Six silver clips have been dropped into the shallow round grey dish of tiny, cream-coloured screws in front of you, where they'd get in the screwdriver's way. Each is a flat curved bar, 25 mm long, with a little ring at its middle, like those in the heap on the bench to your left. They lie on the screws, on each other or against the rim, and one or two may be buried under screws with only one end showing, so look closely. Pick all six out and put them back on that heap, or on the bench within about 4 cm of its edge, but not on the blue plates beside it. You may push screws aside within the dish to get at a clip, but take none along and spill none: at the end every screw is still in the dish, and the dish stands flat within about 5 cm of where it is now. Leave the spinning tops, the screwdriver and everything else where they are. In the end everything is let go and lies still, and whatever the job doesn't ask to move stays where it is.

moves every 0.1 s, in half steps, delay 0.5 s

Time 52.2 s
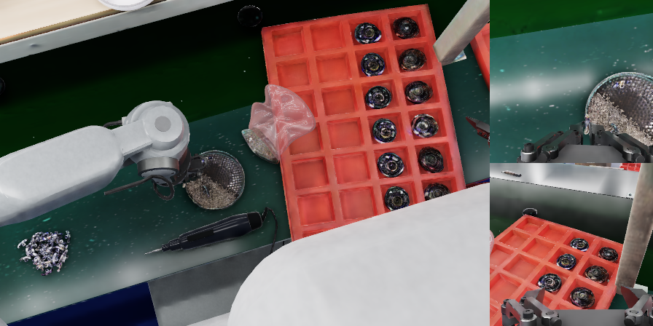C576 R601726328452561563580501560090e601702200 L464761299501600500599499514010e392654259

L461498480500496500491
L450498474
L431502467500496500491
L461500480
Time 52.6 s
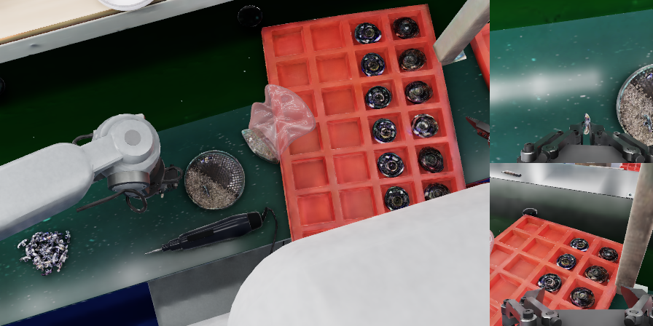C576 R601726328452561563580501560090e601702200 L454761294501600500599499516010e386652250

L459502479500496500491
L447502475
L431504467499494502491
L461502480
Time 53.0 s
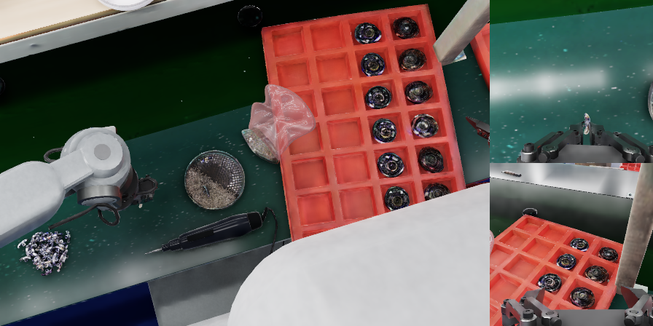C576 R601726328452561563580501560090e601702200 L446761289501600500598499518010e381649241

L461502480
L447504475500498500491
L431506467
L458504481e495480473
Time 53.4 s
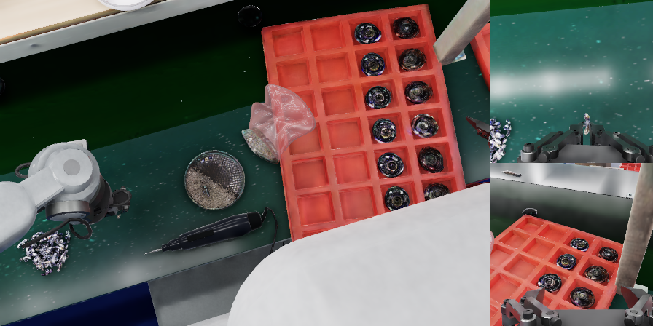C576 R601726328452561563580501560090e601702200 L434761284501600501598499521010e377647229

L458506481500496500491e496480475
L444508478500496500491
L430512469499494502491
L454508480
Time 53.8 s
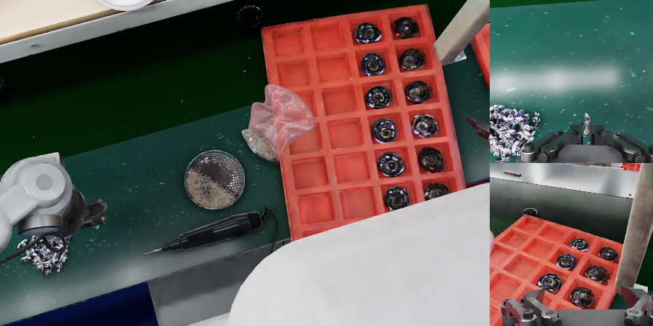C576 R601726328452561563580501560090e601702200 L424762279501600501598499522010e375644220

L466508484
L467510484498498499491
L466512484
L471510486500496500491
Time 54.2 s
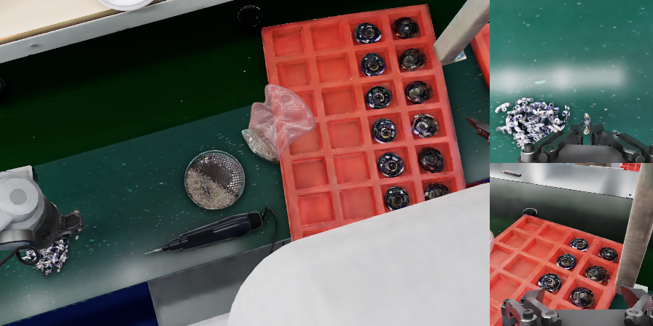C576 R601726328452561563580501560090e601702200 L415763275501600501597499524010e374641213

L478508486
L483508488e499486502
L488508492e499484510
L486504497
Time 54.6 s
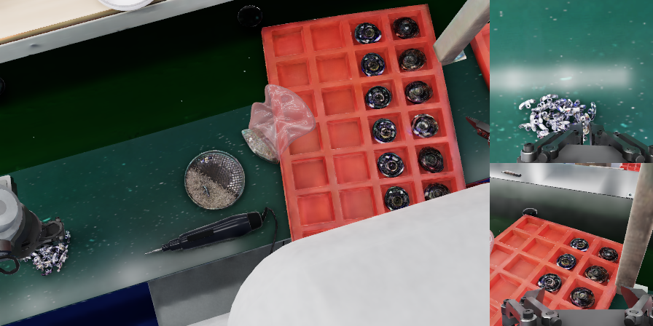C576 R601726328452561563580501560090e601702200 L408765272501600501597499525010e374640208

L486506497
L489506496
L487506493
L489506494
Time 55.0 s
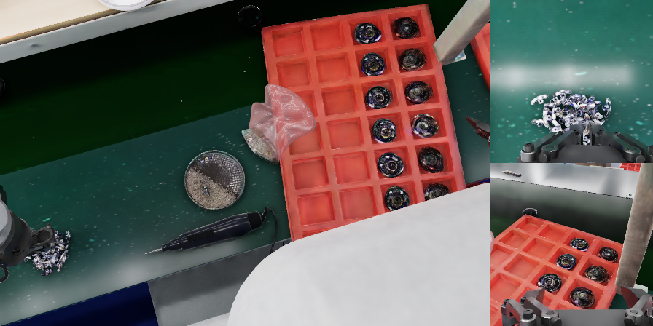C576 R601726328452561563580501560090e601702200 L405766269501600501596499527010e374639206

L493504495497498501514e499490508
L497502497497498501509e499490510
L497500501502500501506
hold
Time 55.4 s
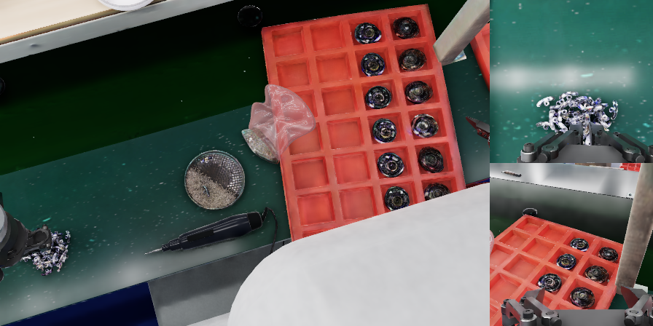C576 R601726328452561563580501560090e601702200 L402767269501600501596499527010e374638206

hold
hold
hold
hold
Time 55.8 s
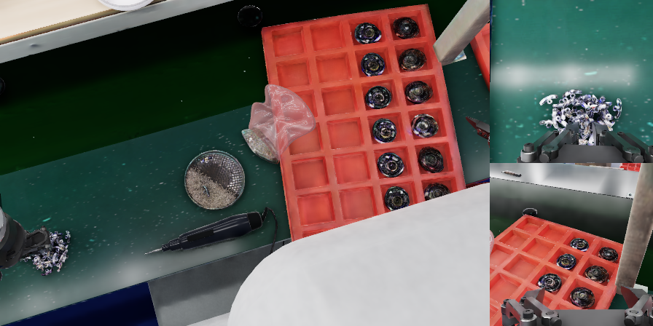C576 R601726328452561563580501560090e601702200 L402768268501600500596499527018e374637207

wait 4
L514490507500498500500
L529480513
L551476522500498500500
L563478526500496500500
L560482523
L558486523500498500500
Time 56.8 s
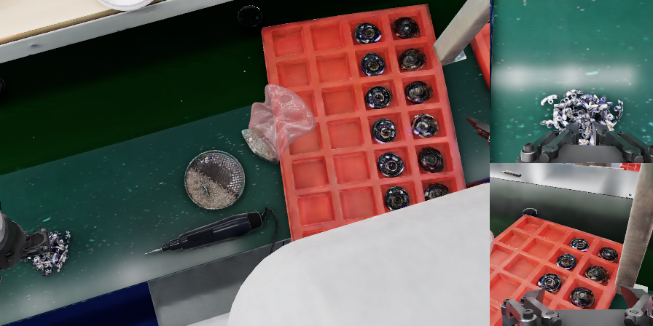C576 R601726328452561563580501560090e601702200 L402767268501600500596499528018e374637207

L565488527
L571490527500498500500
L544496513
L544498513501498498500
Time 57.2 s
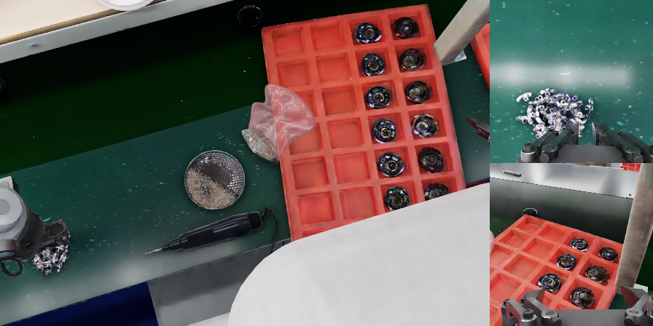C576 R601726328452561563580501560090e601702200 L413763272501600500595499531018e374637214

L557498520500496500500
L572494525500498500500e516508567
L546496514
L544500513500498500500
